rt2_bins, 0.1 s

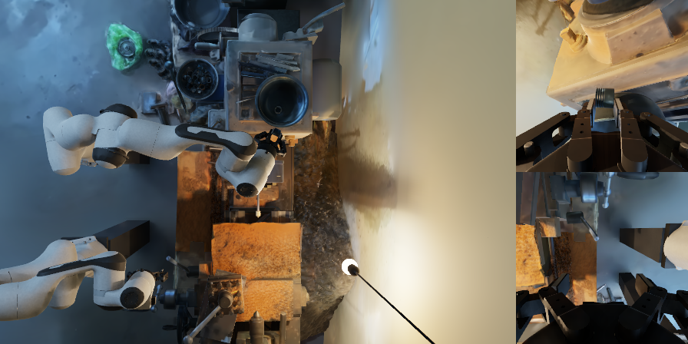R 321 -253 309, -5 1 -100, -100 1 5, 85. L 801 279 356, 33 61 -72, -88 47 0, 24. Camera 689 141 1981, 3 0 -100, 100 1 3

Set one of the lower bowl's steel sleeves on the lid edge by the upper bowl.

0 128 128 128 128 128 128 0 129 129 126 128 128 128 254
